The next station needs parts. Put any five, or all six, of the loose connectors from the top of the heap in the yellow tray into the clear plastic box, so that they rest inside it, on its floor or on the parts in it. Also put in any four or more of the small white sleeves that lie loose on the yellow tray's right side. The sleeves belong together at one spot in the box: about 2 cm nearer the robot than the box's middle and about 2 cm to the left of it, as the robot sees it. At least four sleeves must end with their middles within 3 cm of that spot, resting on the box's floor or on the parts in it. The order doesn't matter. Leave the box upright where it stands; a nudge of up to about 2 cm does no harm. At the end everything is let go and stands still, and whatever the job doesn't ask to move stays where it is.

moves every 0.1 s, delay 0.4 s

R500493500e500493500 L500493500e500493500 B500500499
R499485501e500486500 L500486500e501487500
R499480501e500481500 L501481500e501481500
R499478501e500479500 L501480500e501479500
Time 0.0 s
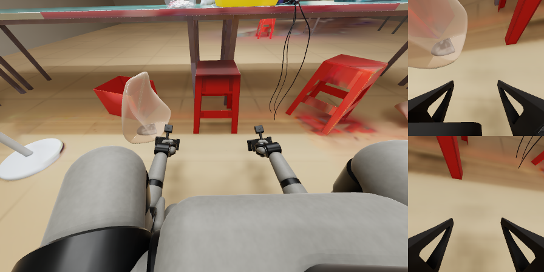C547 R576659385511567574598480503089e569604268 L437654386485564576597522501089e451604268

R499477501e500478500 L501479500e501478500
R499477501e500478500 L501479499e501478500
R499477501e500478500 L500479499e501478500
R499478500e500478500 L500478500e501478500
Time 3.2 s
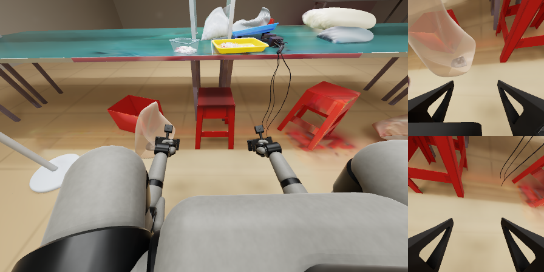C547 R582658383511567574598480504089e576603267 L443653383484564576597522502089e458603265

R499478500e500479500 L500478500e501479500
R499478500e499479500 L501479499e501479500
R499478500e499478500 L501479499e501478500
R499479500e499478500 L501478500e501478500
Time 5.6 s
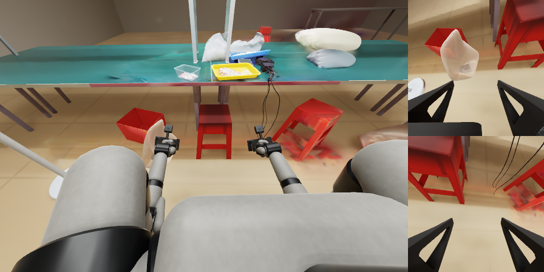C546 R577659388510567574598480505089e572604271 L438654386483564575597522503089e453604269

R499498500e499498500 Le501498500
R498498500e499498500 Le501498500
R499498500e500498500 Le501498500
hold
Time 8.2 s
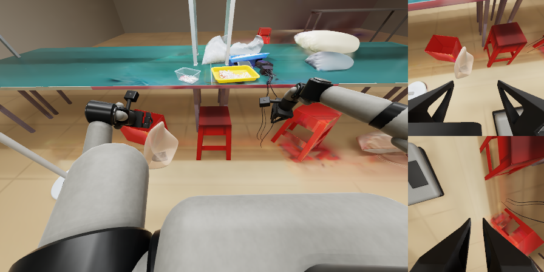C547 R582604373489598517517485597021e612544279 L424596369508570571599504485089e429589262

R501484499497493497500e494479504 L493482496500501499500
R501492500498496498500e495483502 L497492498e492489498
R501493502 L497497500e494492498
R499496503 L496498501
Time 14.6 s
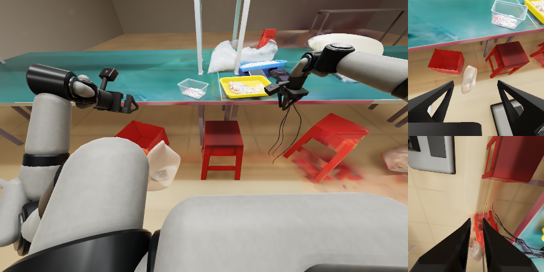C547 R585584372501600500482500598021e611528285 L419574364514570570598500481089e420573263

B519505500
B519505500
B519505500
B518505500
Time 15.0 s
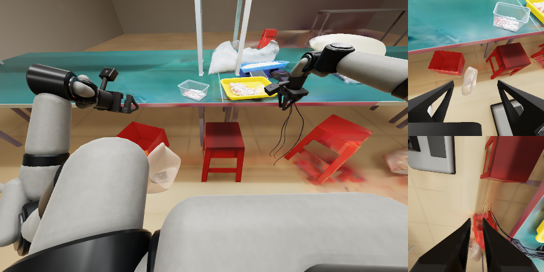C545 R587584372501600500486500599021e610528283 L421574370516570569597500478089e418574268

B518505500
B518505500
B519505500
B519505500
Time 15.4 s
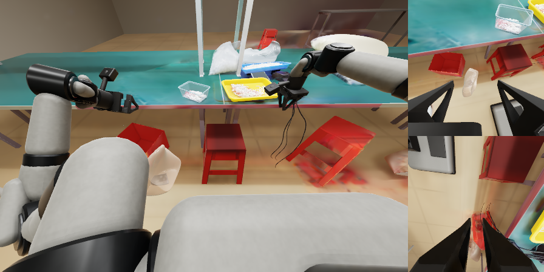C546 R584584371501600500484500599021e609528283 L418574367515570570598500479089e417574265

B519505500
B519505500
B519505500
B519505500
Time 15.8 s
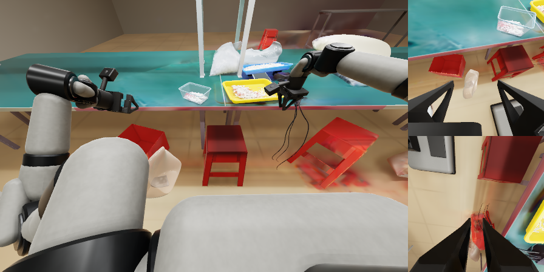C548 R585587370501600500483500598021e611531282 L419577363514570570598500481089e419576261

B519505500
B519505500
B519505500
B519505500
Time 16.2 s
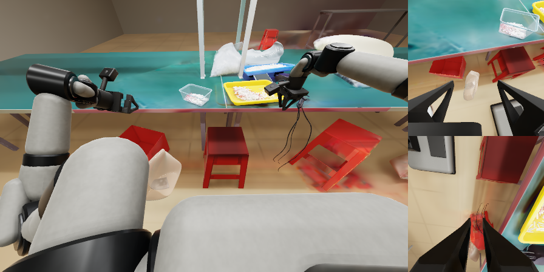C546 R587583373501600500483500599021e612527285 L421573366514570570598500480089e421573265

B519505500
B519505500
B519505500
B519505500
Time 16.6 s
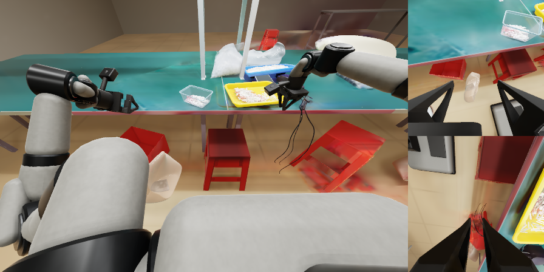C546 R587584375501600500483500599021e612528287 L421574368514570570598500480089e421573267

B519505500
B519504500
B519504500
B519505500
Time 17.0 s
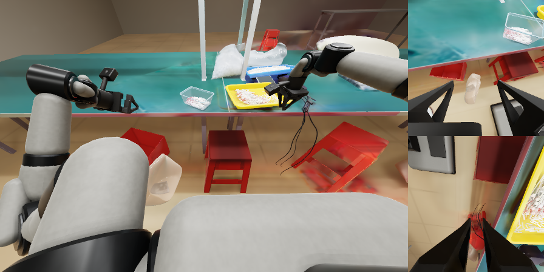C546 R586586371501600500483500598021e612530283 L420576364514570570598500481089e421576262

B518505500
B518505500
B519505500
B519505500
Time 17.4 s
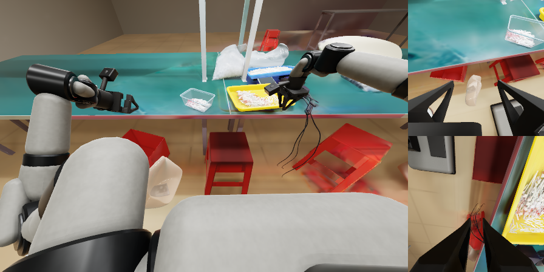C546 R583585371501600500483500599021e608529283 L416575365514570570598500480089e416575264

B519505500
B519505500
B519505500
B519505500
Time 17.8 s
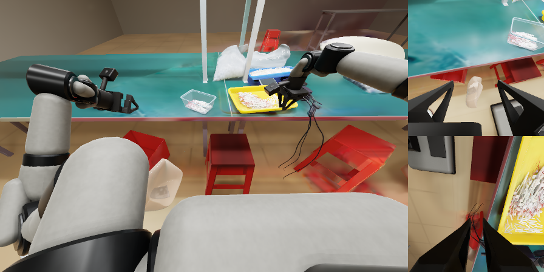C546 R590584372501600500483500599021e616528284 L424574365514570570598500481089e425574264

B519505500
B519505500
B519505500
B519505500
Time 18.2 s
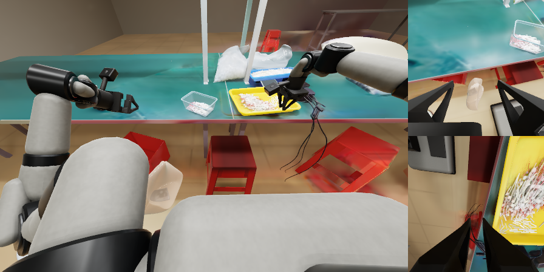C546 R587584372501600500483500599021e613528284 L421574365514570570598500480089e422574264

B519505500
B519505500
B519505500
B519505500
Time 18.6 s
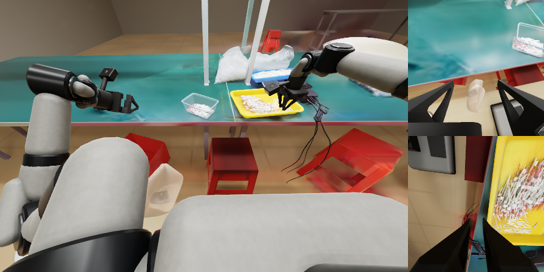C547 R587586371501600500484500599021e612530283 L421576366515570570598500479089e420576265

B519505500
B518504500
B518504500
B518505500
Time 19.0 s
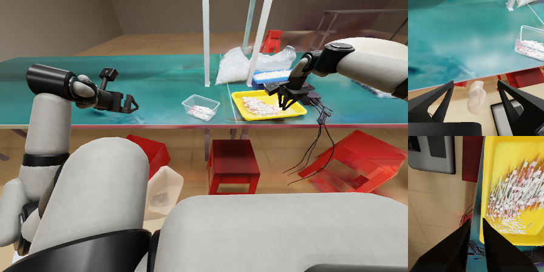C546 R586586371501600500484500599021e611530283 L420576366515570570598500479089e419576265

B519505500
B519505500
B519505500
B519505500
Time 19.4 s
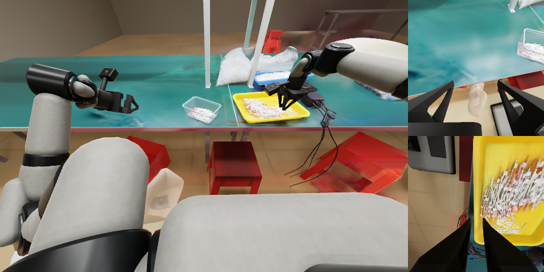C546 R587586372501600500483500599021e612530284 L421576366514570570598500480089e421576264

B519505500
B519505500
B519505500
B519505500
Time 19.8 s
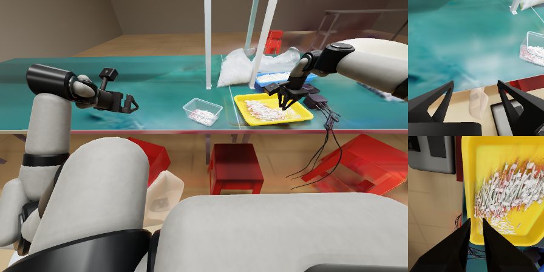C547 R586585371501600500483500599021e612529283 L420575365514570570598500480089e421575264

B519505500
B519505500
B519505500
B519505500
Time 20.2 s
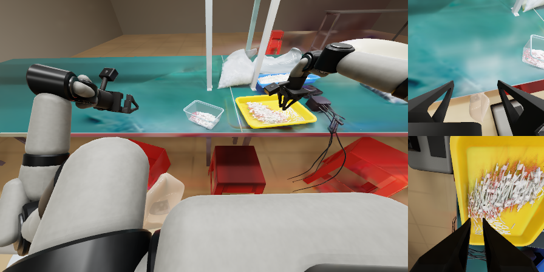C548 R586590370501600500485500599021e609534281 L419580366515570569598500479089e418580265

B519505500
B519505500
B514503500
B509502500
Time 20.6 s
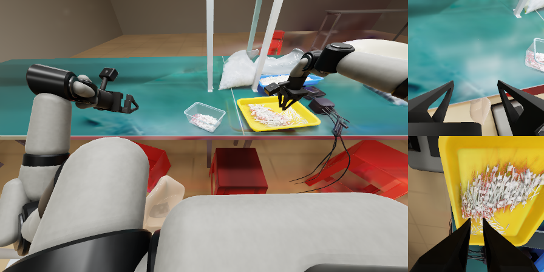C546 R587584370501600500484500599021e611528282 L420574365515570570598500479089e420574264

hold
hold
hold
hold
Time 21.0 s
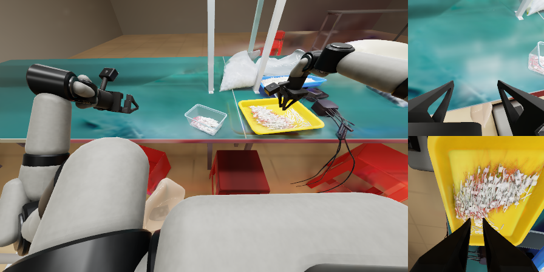C547 R585586368501600500484500599021e610530279 L419576363515570570598500479089e419576261

R501505491
R501510482500499500500
R502515479
R504520480499499500500
R502513488e502492492
R501505495e499492497
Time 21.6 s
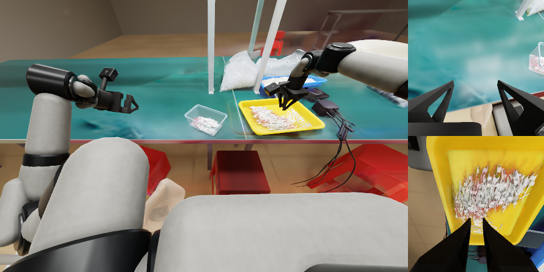C547 R585586366501600501483499599021e611530278 L419576362515570570598500479089e419576261

R500498501
R499496503
R498498501
hold
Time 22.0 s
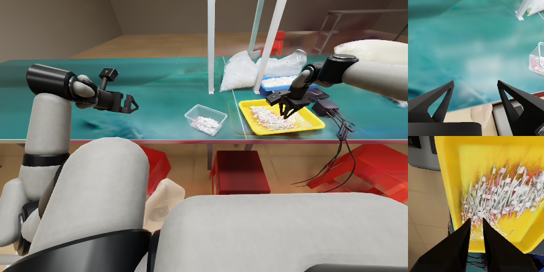C547 R586593360501600499482501598021e613528274 L419576362515570570598500479089e419576261

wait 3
R500509500
R501518500500498501500
R501525499
R502527497499498500500
R502520498
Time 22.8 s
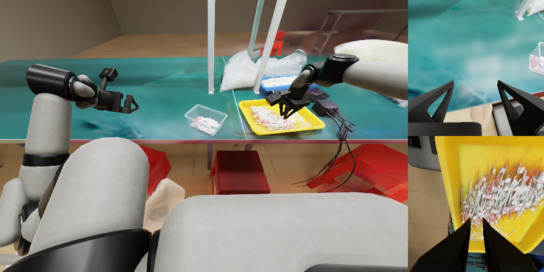C547 R586592360501600501482500598021e613527274 L419576362515570570598500479089e419576261

R503515498
R503508499
R502506499
R502506499500500499478
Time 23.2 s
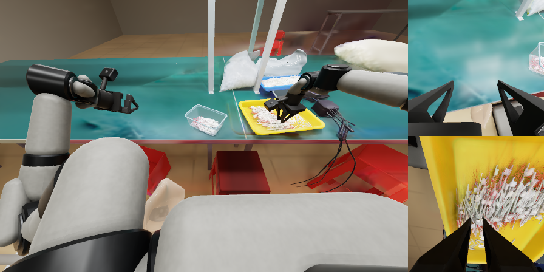C547 R586600361499600501479499598021e613530274 L419576362515570570598500479089e419576261

R503506499500500499478e498495501
R502506498499500499491e498496501
R503505498
R502505498
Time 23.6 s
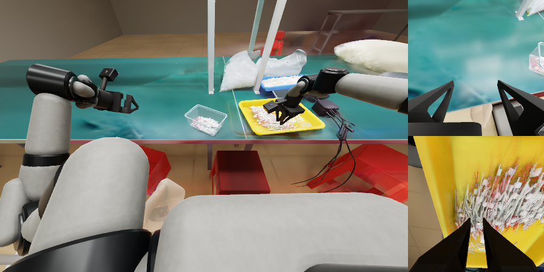C547 R586601361499600501479499598016e613531275 L419576362515570570598500479089e419576261

R503506498
R502506498
R503506497
R503506497
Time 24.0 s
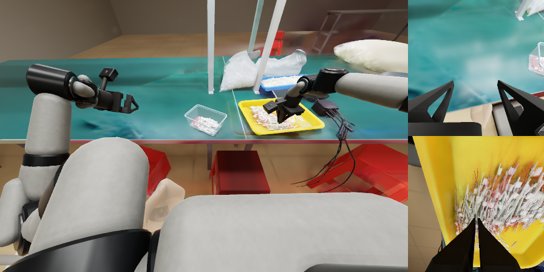C547 R586601361499600502478498597005e612530275 L419576362515570570598500479089e419576261

R503506497
R503496497
R503486497
R495467499
R489452499500502499497
R466458505501506499497
R448475506500509499497
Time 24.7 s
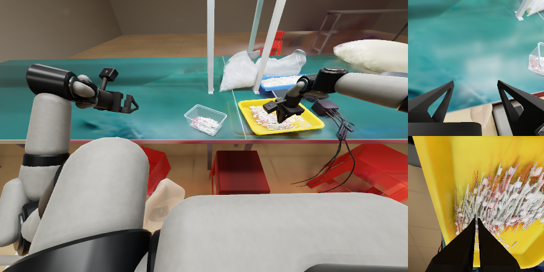C547 R586601361499600501478499598005e612529275 L419576362515570570598500479089e419576261

R430492505499511500497
R426500504498513500497e465498538
R426500506499516500497e456495540
R427494510501517500497
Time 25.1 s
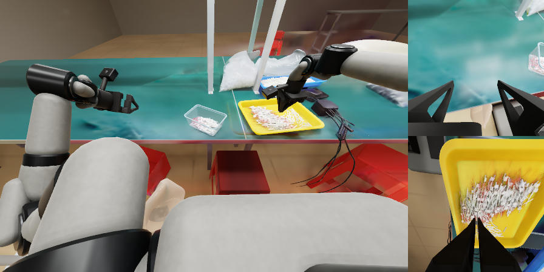C547 R578585362500600503486497599005e610524277 L419576362515570570598500479089e419576261

R425494510501516500497
R425498507500515500497
R425500506499512500497e431494527
R425499505499510500497e426491520
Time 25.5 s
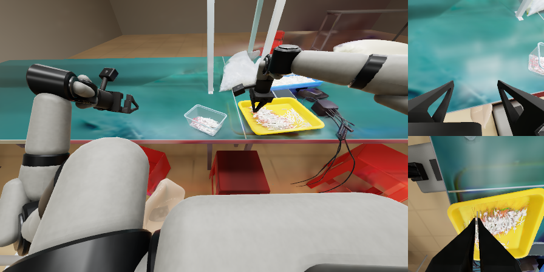C547 R550586364500600500509500600005e595525291 L419576362515570570598500479089e419576261

R432505506501505499497
R439516504501501499497
R462531502
R481540500
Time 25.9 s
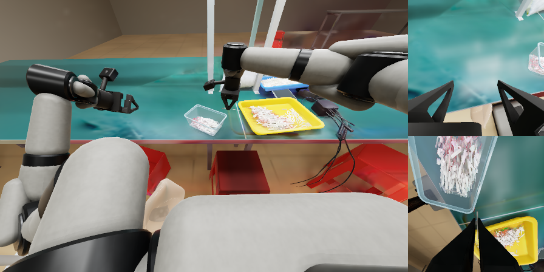C547 R522586368499600500530500595005e572526303 L419576362515570570598500479089e419576261

R497533500
R501524500e497509501
R501510501e498501500
R500502500
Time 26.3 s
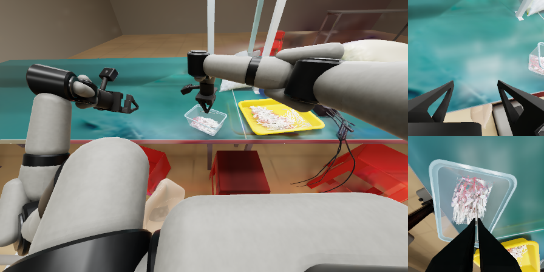C547 R501593369500600501532499595005e551529307 L419576362515570570598500480089e419576261

hold
hold
R500499499500500500514
R501498500500500500508
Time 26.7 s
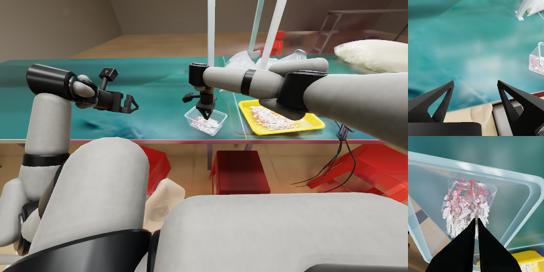C547 R501601370500600501534499594005e550534308 L419576362515570570598500479089e419576261

R501490500500500500505
R502481500
R511468499500500500510
R521460498499500500511
R544470498499500499507
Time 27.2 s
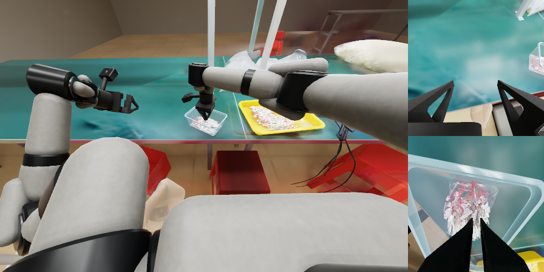C547 R501601370499600501533499594013e550533308 L419576362515570570598500479089e419576261

R561483499
R572498496499496499500
R575501496499493500500e560485479
R574501496499491500500e555484474
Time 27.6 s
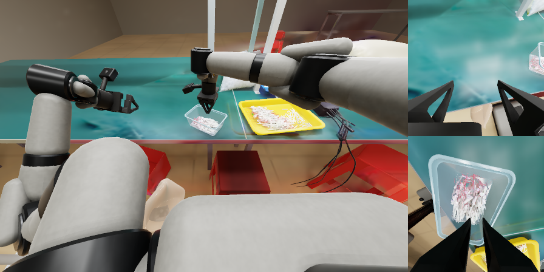C547 R505588370499600502531499595021e556526306 L419576362515570570598500479089e419576261

R574499498500490499500
R573498498500488499500
R574499496500489499500
R574500495500492499500
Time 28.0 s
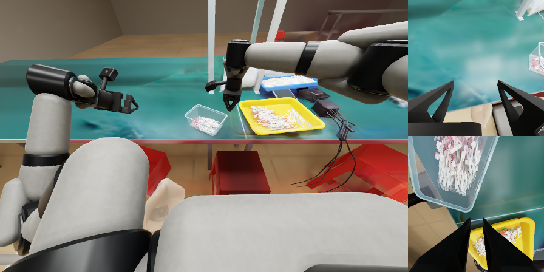C547 R531587368499600500522500598022e577520300 L419576362515570570598500479089e419576261

R573502494499493499500
R563508494498497499500
R554512495
R532514496
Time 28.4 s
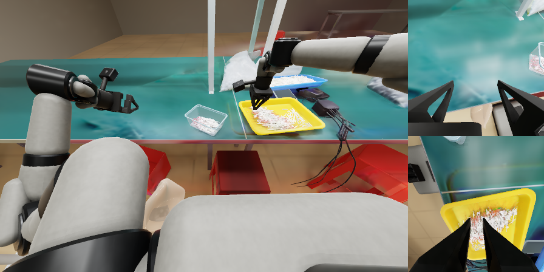C547 R558585368499600502504498600022e594516289 L419576362515570570598500479089e419576261

R516515498
R505509500
R503504500
R503501501
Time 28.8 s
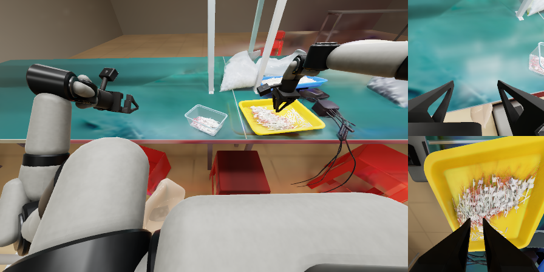C547 R581589366500600500500500600022e602516281 L419576362515570570598500479089e419576261

R502500501
R502499501
R502499501
R502500501
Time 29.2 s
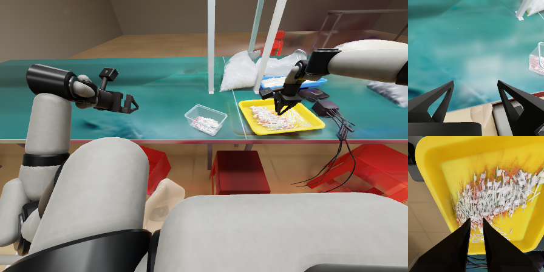C547 R582592366500600500499500600022e603518281 L419576362515570570598500479089e419576261

R502509501500498500500
R501518500500497500500
R501524499
R499523499500497501500
R500518499
R501514498
R501507499
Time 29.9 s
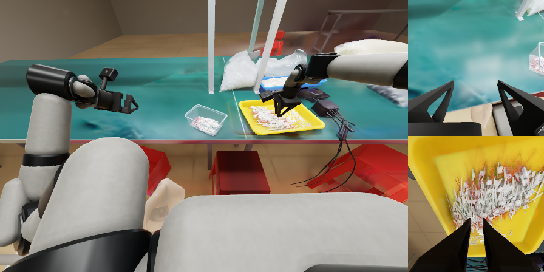C547 R583595366501600501497499600022e603519281 L419576362515570570598500479089e419576261

R500504499
R499504499499500499478
R500504499499500499478
R499502498500500500491
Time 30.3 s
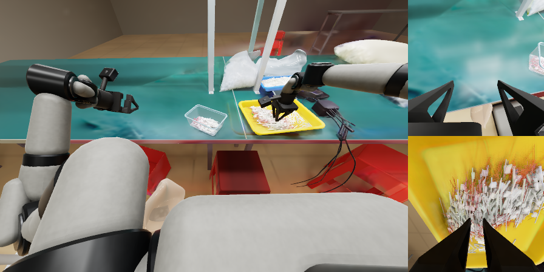C547 R583601367500600501495499600022e604522282 L419576362515570570598500479089e419576261

R499502498
R500502498
R499502498
R499502498
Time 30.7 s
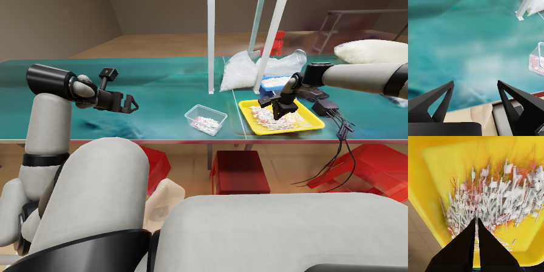C547 R584601367500600501495499600005e604522282 L419576362515570570598500479089e419576261

R499502498
R499502498
R499502498
R499493498
R499484498
R493465498
R487449499499502500496
R465457501500504500496
R447471502500506500496
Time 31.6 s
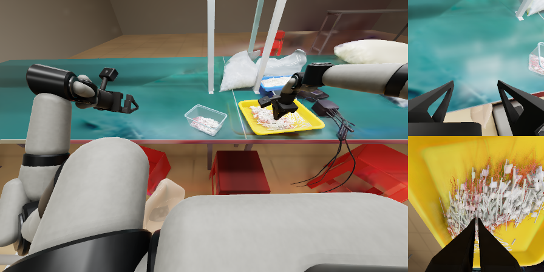C547 R583601366500600502495498600005e604521282 L419576362515570570598500479089e419576261

R427488499498506502496
R424495497498508502496
R425498497499510501496
R425497499499510501496
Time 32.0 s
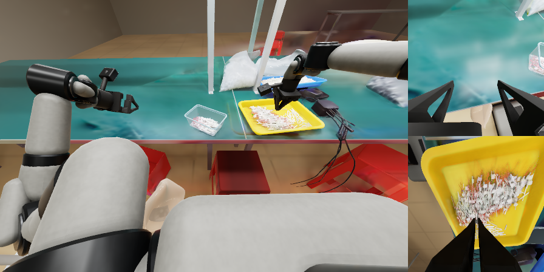C547 R577586367502600503501497600005e601516282 L419576362515570570598500479089e419576261

R424496500499510501496
R426496500500510501496
R425495500500508501496
R423495499500506501496
